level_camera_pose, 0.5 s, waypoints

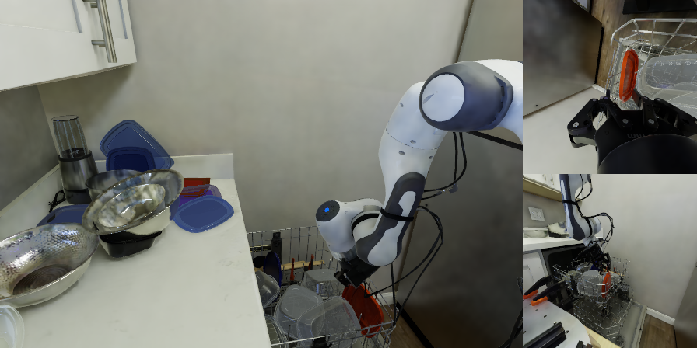R 329 688 718, 45 87 21, -79 50 -37, 54. Camera 515, 0 40 91, 100 -1 0
R582672430545587521421550463054

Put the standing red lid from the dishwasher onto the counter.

R586684433546586521422551463034
